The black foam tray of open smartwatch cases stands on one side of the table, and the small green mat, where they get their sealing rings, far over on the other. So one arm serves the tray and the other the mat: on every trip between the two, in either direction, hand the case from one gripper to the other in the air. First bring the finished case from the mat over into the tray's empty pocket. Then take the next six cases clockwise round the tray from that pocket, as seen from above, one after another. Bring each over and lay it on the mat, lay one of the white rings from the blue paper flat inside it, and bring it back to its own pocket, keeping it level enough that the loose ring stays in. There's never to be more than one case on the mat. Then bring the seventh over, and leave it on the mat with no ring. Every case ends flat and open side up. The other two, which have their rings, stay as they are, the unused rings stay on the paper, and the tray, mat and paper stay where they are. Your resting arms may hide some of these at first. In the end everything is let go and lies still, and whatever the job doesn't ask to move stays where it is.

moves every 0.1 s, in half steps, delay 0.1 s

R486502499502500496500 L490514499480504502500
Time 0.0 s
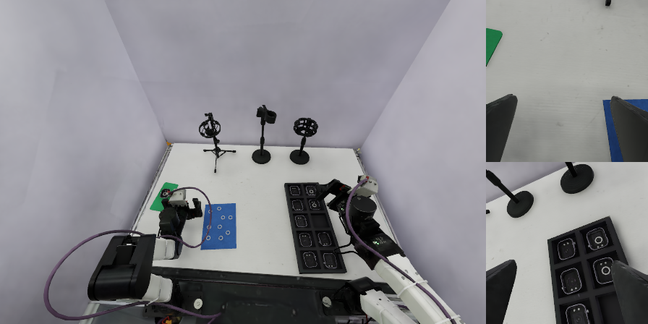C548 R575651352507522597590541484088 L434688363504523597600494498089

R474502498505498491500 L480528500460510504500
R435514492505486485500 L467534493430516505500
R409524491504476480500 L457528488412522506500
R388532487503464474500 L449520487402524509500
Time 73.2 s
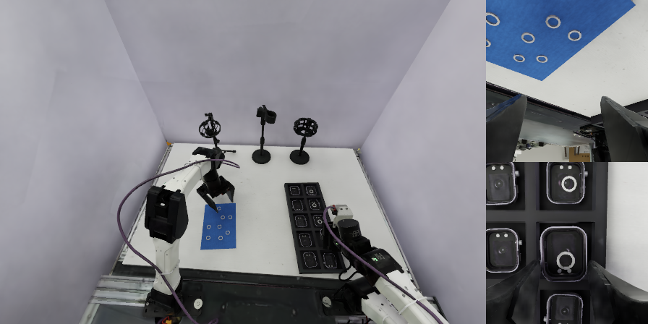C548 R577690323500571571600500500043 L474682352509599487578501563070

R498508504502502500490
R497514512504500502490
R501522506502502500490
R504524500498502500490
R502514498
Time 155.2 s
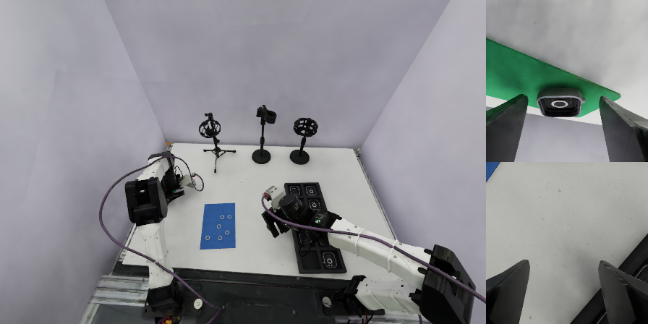C548 R524679334456572554578500563064 L401705376490599493539497408068

L482496496499500510500
L484494496499500510500
L484492496499500510500
L484490498499500510500
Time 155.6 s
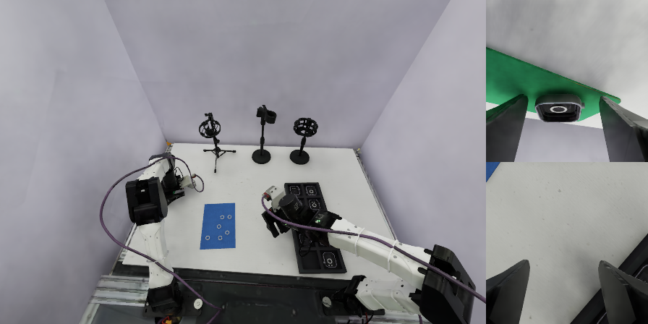C548 R524679334456572554578500563064 L401706375490599493540497408068

L482490498499500510500
L484490498499500510500
L488492497499500506500
L494492499
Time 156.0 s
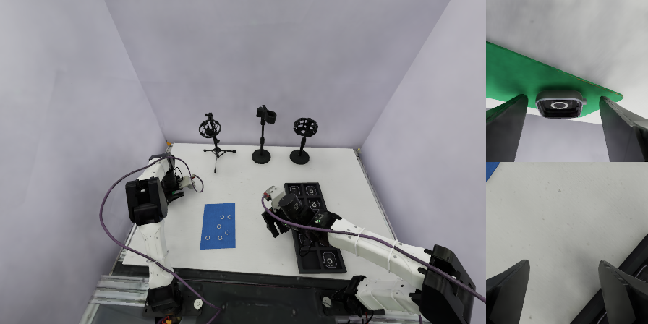C548 R524679334456572554578500563064 L399705375487599492540498408068

L498494500
L500496502
L502496504
L502496504
L502496504
L502496504
L502496504
L500496504
L500496504
L500496504
L500496502
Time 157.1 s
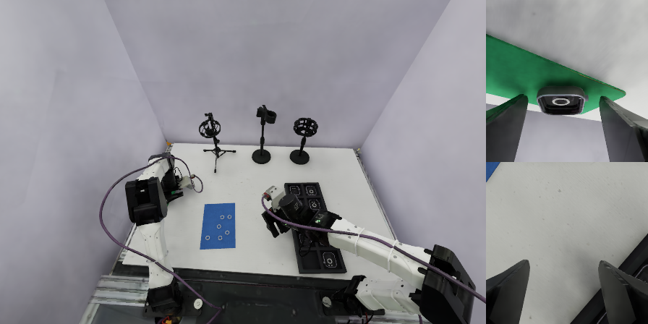C548 R524679334456572554578500563064 L398705376486599493540499408068

hold
hold
hold
L502500498500500500485
L502502496500500500485
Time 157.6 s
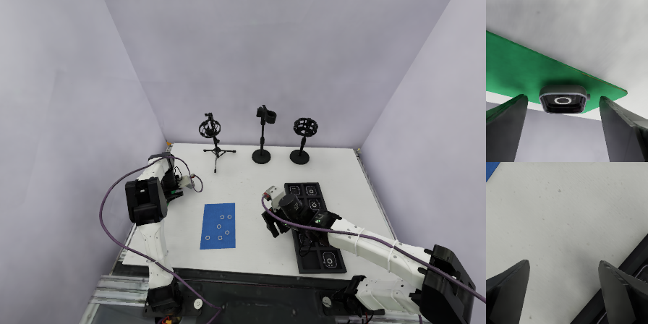C548 R524679334456572554578500563064 L398704376486599493540499408065

L502502496500500500460
L502502496500500500460
L502502496500500500460
L502502496500500500460
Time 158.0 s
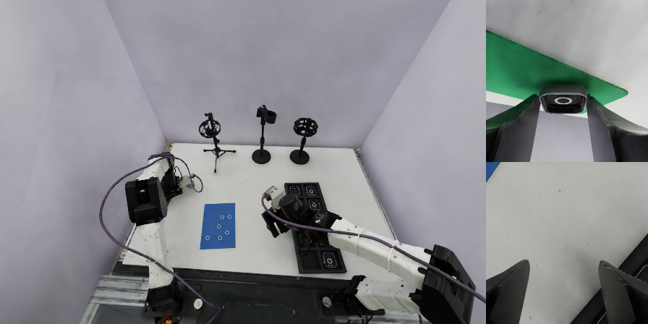C548 R524679334456572554578500563064 L398704376486599493540499408044

L502502496500500500460
L502502496500500500460
L501474494
L503444492
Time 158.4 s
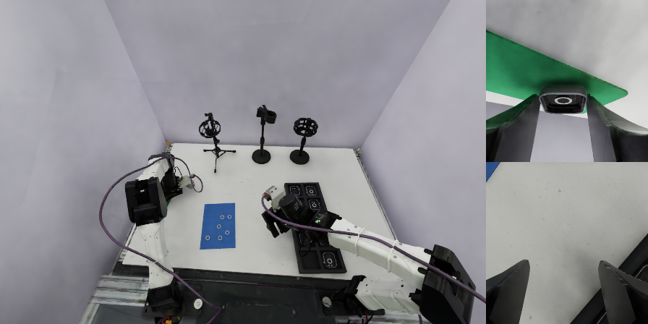C548 R524679334456572554578500563064 L398704376486599493540500408044

L516424482498478500490
L530406477498456500490
L576416477504428502490
L619440466504408502490
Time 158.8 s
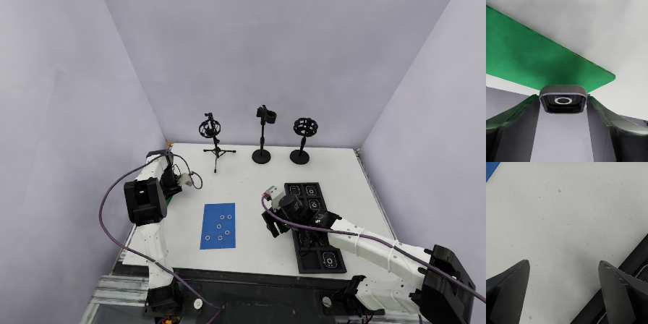C548 R524679334456572554578500563064 L399696374486599491553500415044

L660472455498398498490
L681482455498394498490
L675486459498390498490
L663488460500388500490
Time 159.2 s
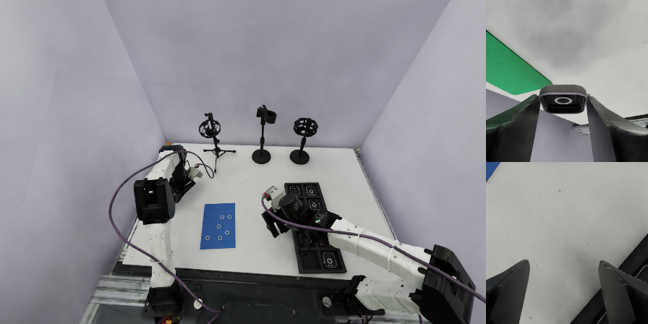C548 R524679334456572554578500563064 L422694369491598485584500445044

L653486465500386500490
L652482469502386500490
R485498507502502502500 L654476473502386498490
R467498515504506504500 L656470475504388498490
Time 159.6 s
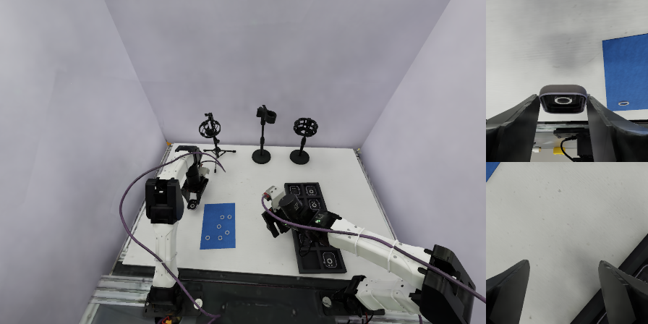C548 R524679334456572554578500563064 L443695364498598482600501492044

R440500522502506504500 L661468479504388498490
R416498524504506504500 L663470480506388497490
R408494523504504504500 L671472480504390498490
R414494520504504504500 L675474479504392498490
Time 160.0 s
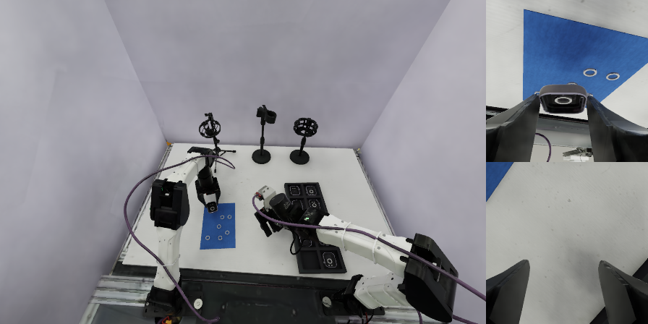C548 R514682336457573552577500564064 L465692358505598483592502539044

R431492517504504504500 L665474478506416497490
R443490515507502505500 L652476475506438497490
R456494520507502505500 L624480470506470495490
R460498528507502505500 L599484466506490495490
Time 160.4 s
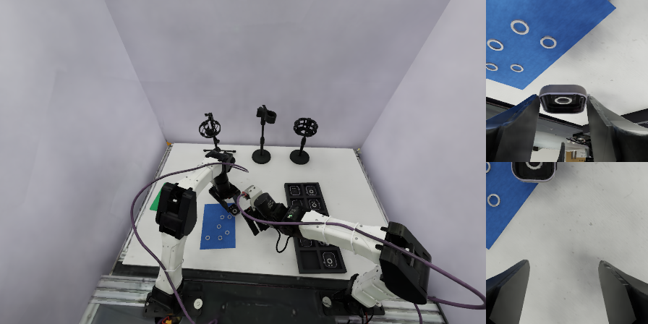C548 R505682337456573552576500565064 L487690353508599486576503565044

R465504533506504503500 L569486465504502496490
R469506533504504504500 L547486467502506496490
R477504530504504504500 L530484479502504496490
R481502528504504504500 L519486490
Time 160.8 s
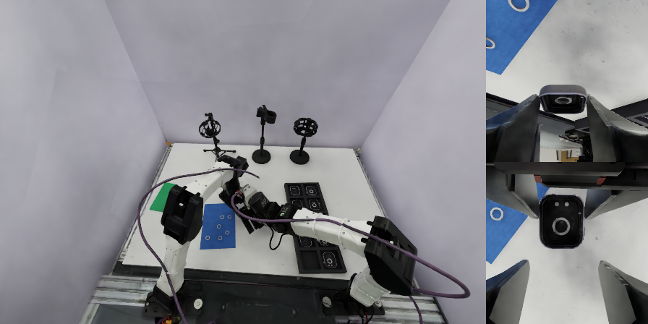C548 R501685340456573552576500565064 L494690348508599486577503563044

R484498524504504504500 L516486496
R486496519 L514488497
R492494517 L514486497
R493490515 L514488497
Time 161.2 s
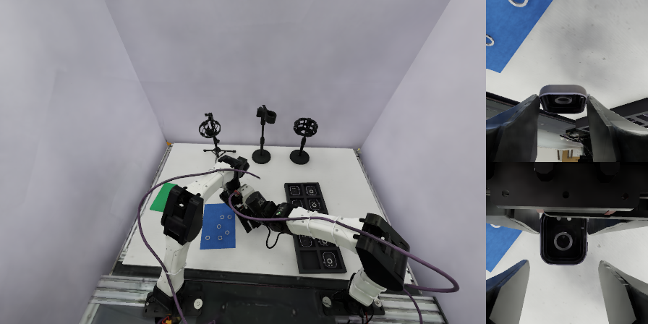C548 R500687341456573552576500565064 L495690348508599486577503563044

R493490515 L514488497
R495490513 L512490497
R495490513 L508494499
R495490513 L502498502
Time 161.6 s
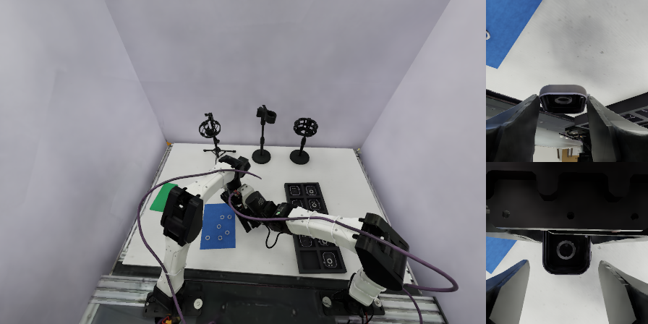C548 R499686342455573552576501565064 L496688347509599487578501563044

R499494510 L500500504
R501498508 L498500504
R504502504 L500500504
R504502502 L500500504
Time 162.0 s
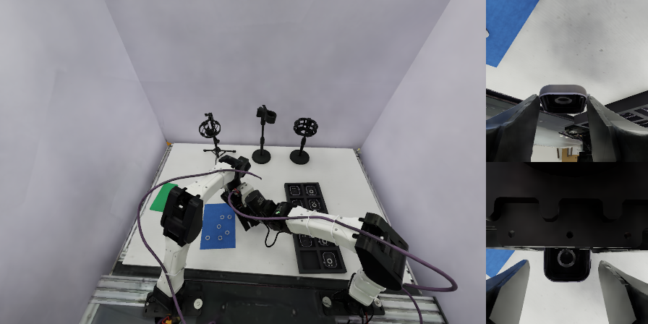C548 R499685343455571554577500564064 L496688347510599487578501563044

L500500504
hold
hold
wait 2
R502502498500500498460
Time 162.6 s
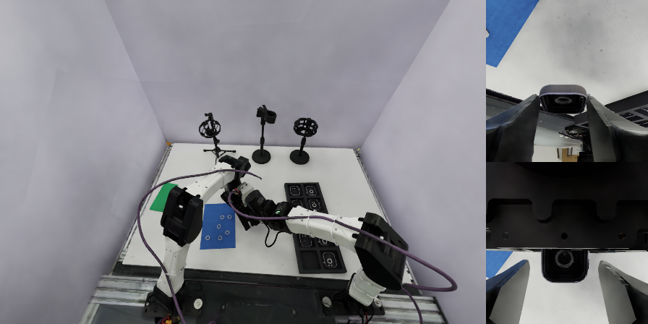C548 R499685343455571554577500564064 L496688347510599487578501563044

R502502498500500498460
R502502498500500498460
R500502498500500498460
R500502498500500498460
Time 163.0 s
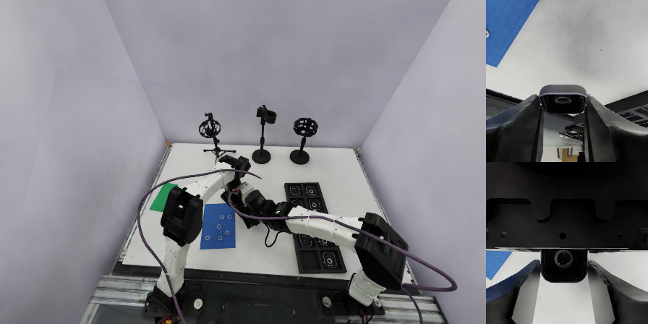C548 R499685343456571554577500563043 L496688347510599487578501563044

R500502498500500498460
L500500502500500500527
L500500500500500500527
R500504498 L500500500500500500527
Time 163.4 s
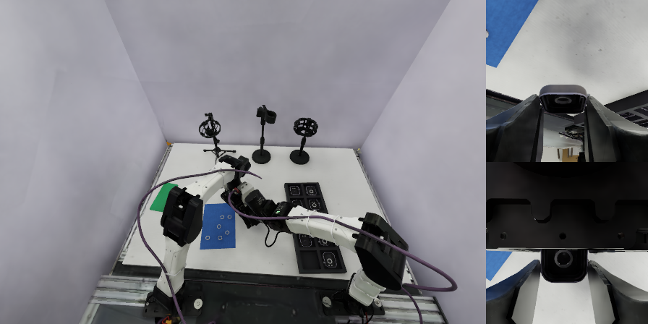C548 R499685344456571555578499563043 L497687347510599488578500563067

R500500498
R519496486500504502490 L484486500496504502500
R536494474500510504490 L470468503494510505500
R585496448498528500490 L439466516498512502500
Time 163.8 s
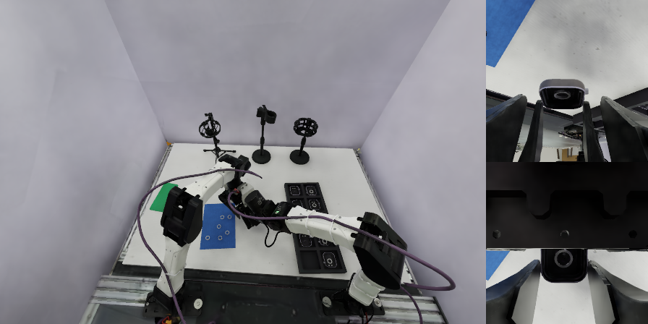C548 R501687343458573554579499562043 L497685348511599489578499562070

R626492426500542498490 L404480525498512502500
R660480406502558496490 L379504516494506505500
R681482392503570494490 L376506508495504507500
R696488385503576490490 L401504491493502507500
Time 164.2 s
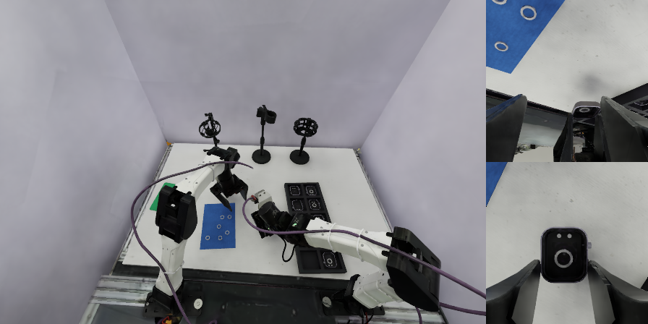C548 R520685330471573562590499543043 L484683354512599489578498563070

R706498382503582488490 L425496489496500504500
R700500386503578488490 L450496485
R694498389505572487490 L466500481496502504500
R660502404505558491490 L476500484497504506500
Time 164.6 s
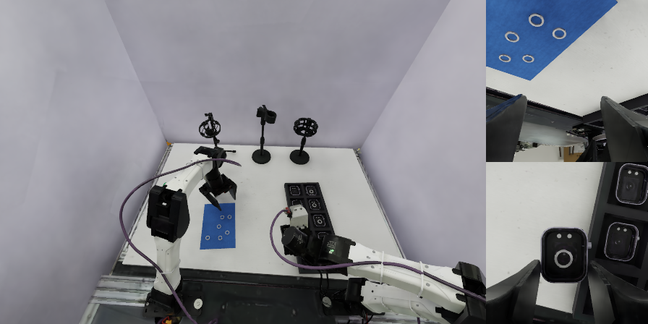C548 R544681313492572569599500512043 L477682355512599489576498564070

R631506417504544496490 L482502484497504506500
R585528442501524494490 L483502486497504506500
R549546461501508492490 L483502486496504504500
R523554488503500492490 L485500485496504504500
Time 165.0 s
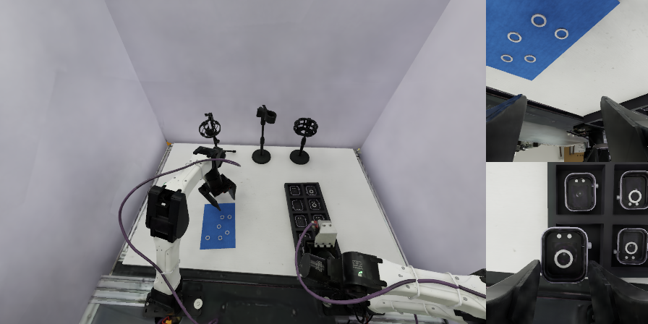C548 R554681302498572569600504499043 L476682354512599489577498564070

R507550505506496495490 L485500487
R507540515506498495490 L489498493
R511532515506500495490 L492500497
R519526512503500492490
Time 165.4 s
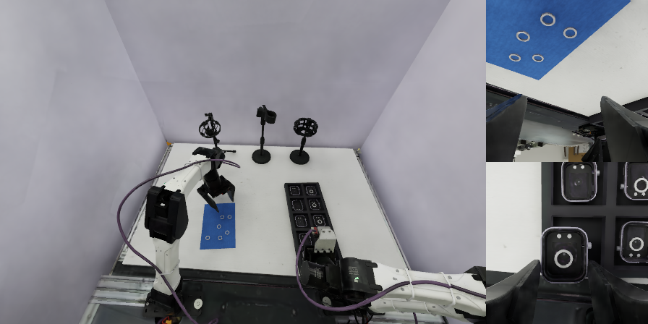C548 R554687302497572569600504500043 L475682353510599488578500563070

R525524508503500490490
R527520505503500488490
R526518503503500488490
R524516504503500488490
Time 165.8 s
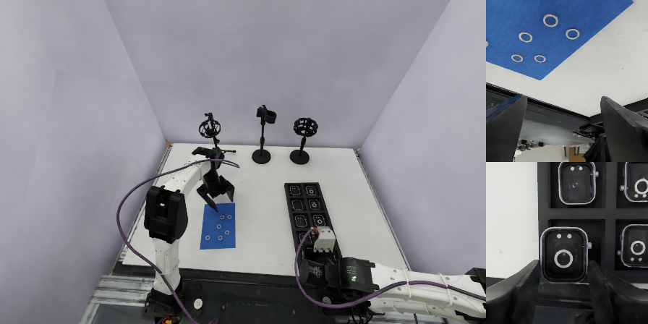C548 R555689302498572570600504499043 L474682353510599487578500563070

R524514504503500490490
R524514504503500490490
R522514504503500490490
R522512504503500490490
R518508504503500490490
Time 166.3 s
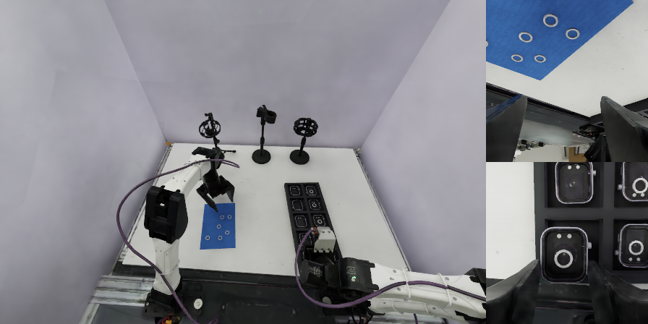C548 R556690302500572569600502499043 L474682353510599487578500563070

R513502505501500494490
R508500503
R506500501
hold
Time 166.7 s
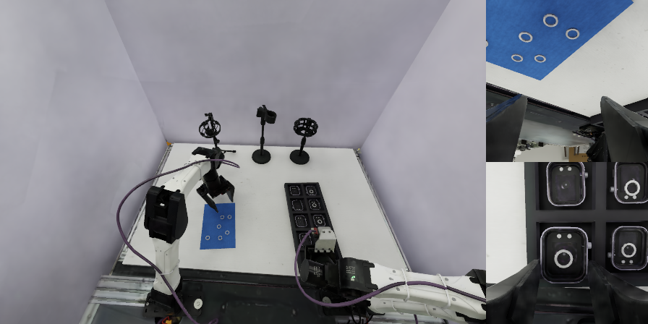C548 R557690303501571570600500499043 L474682353510599487578500563070

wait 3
R494514501500498502490
R486526503503498506490
R494532503500498504490
R498526502500500502490
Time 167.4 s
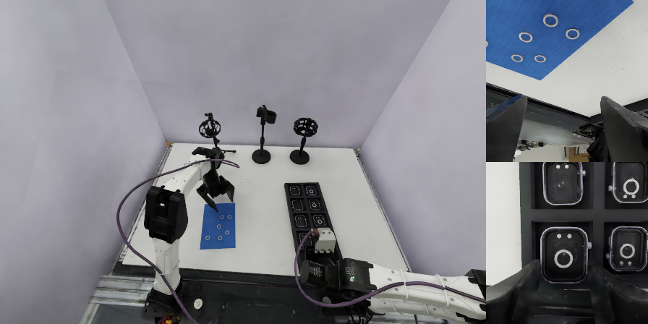C548 R558694303502571570600498499043 L474682353510599487578500563070

R494510503
R492504503
R490500503
R490500503
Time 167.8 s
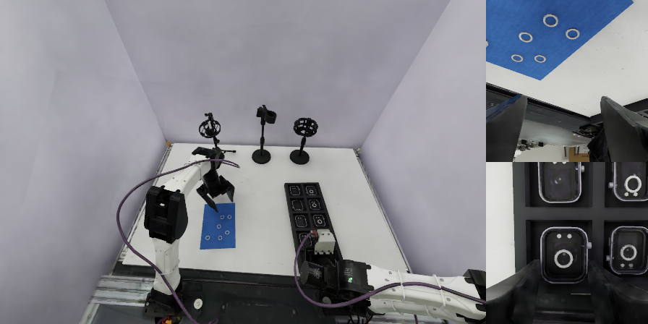C548 R559695303502571570600498500043 L474682353510599487578500563070

R490510503
R488520503501500506490
R490526503
R492526501
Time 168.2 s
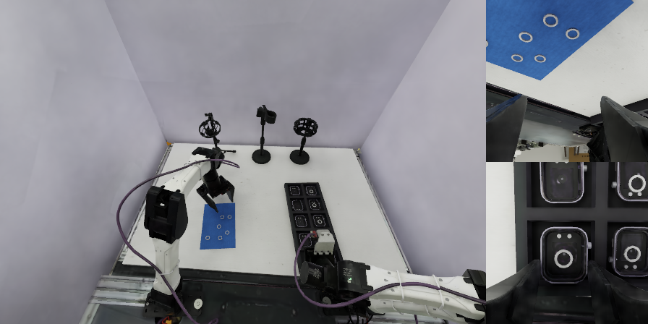C548 R559697303501571570600499500043 L474682353510599487578500563070

R492518501
R492512501500500502490
R492506501
R492502501
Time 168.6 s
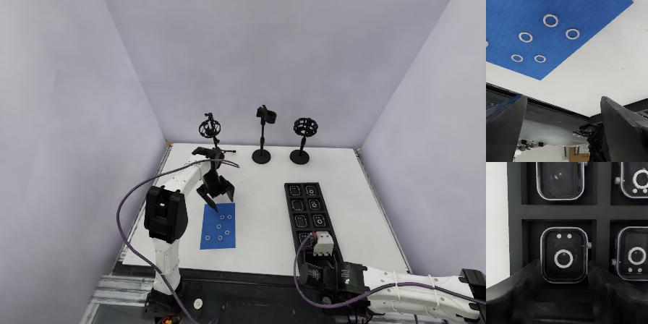C548 R559700303501571570600498500043 L474682353510599487578500563070

R492500501
R492500501
R494500501
R496500500
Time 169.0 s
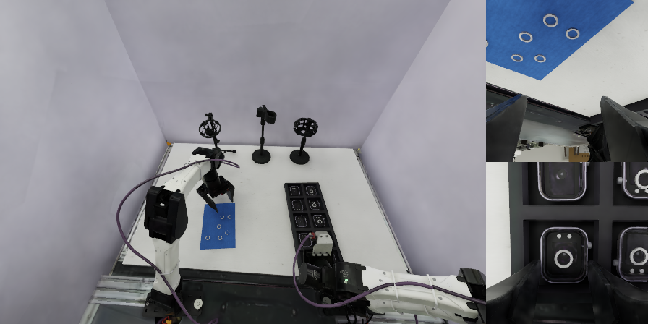C548 R558700303501571570600499500043 L474682353510599487578500563070

hold
hold
hold
R496494502500502504514
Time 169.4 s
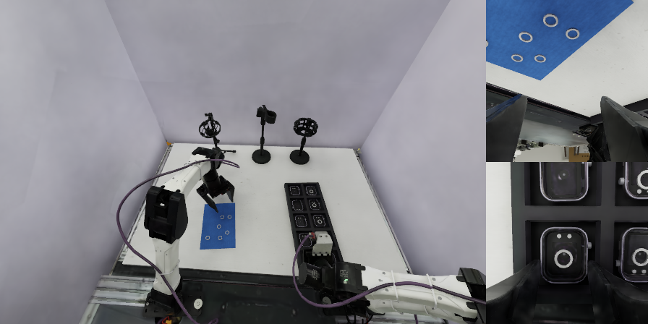C548 R558700303501571570600499500043 L474682353510599487578500563070

R494486503501502506506
R494486503501502506505
R494488501
R494490501
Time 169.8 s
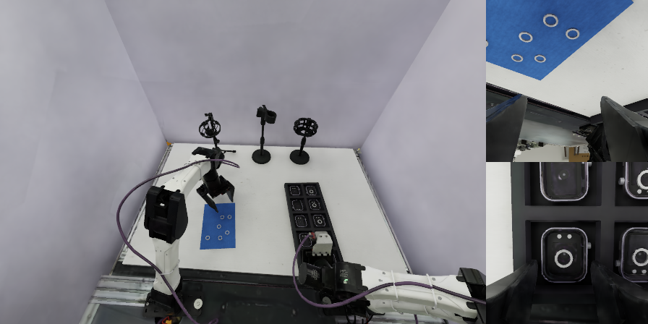C548 R558700303501571570600499500048 L474682353510599487578500563070

R494490501
R500482500500500500500
R506474497500500496500
R506458497
R508448497
R502444500500500500500
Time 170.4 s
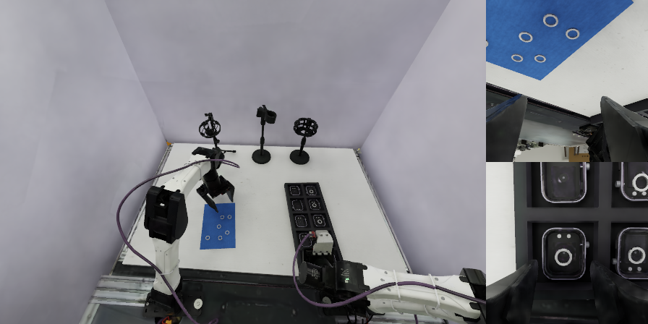C548 R558696303501571570600499499048 L474682353510599487578500563070

R498444500500500504500
R466454527502486504485
R439462554504470504485
R444476584504474504489
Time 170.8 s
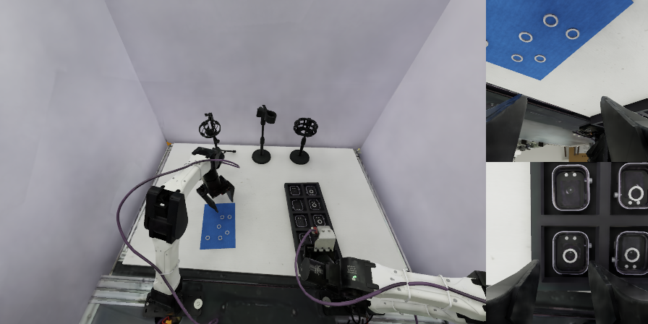C548 R556689307499569572600501500034 L474682353510599487578500563070

R449480599505480508500
R466498588503488508500
R479512572503492510500
R488528541501492508500
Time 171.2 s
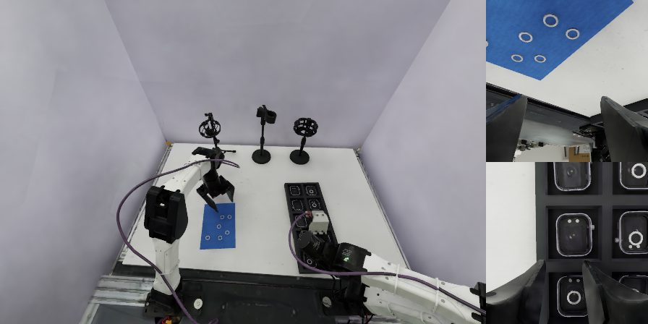C548 R555689320501569573600500499033 L474682353510599487578500563070

R502544520496494504500
R502542504494494503500
R500536500494494503500
R496524498494494505500
